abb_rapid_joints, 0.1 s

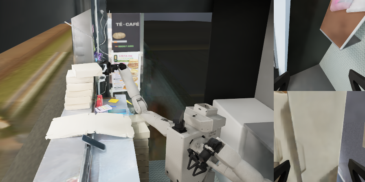R joints -16 -89 -66 55 13 34 74, 263 -933 375, 98 -18 0, 0 0 100, 89. L joints -42 71 100 -153 5 47 90, 281 325 46, 79 -2 -61, -61 -5 -79, 89. Torso joints -590. Base. Head -52 9. Camera 1191 1175 980, -50 -80 -34, -85 53 0
T_ROB_R: MoveAbsJ [-16.1,-89.1,-66.3,54.6,13.2,34.0,74.2], vmax, fine, tool0;
T_ROB_R: g_MoveTo 89.0;
T_ROB_L: MoveAbsJ [-42.4,71.1,99.8,-153.3,5.0,47.5,90.3], vmax, fine, tool0;
T_ROB_L: g_MoveTo 89.2;
Set_torso [-590.0];
Set_base [0.0,0.0,0.0];
Set_head [-52.2,9.1];

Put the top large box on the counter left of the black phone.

T_ROB_R: MoveAbsJ [-15.5,-89.5,-65.6,53.5,12.9,34.1,72.1], vmax, fine, tool0;
T_ROB_L: g_MoveTo 89.0;
Set_base [-0.1,0.0,0.0];
